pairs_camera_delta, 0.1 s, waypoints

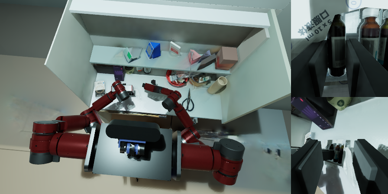R 4 -81 1162, -67 -25 70, 70 10 71, 30. L -153 -38 1258, 9 15 98, 100 -3 -8, 17. Camera 1184, 2 -36 -93

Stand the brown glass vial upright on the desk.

R: position x=-5 y=-3 z=+0 rotation rx=-0.6 ry=-0.3 rz=-0.5 grip=+1 | L: position x=+0 y=+1 z=+0 rotation rx=-0.5 ry=-0.2 rz=+0.4 grip=-5
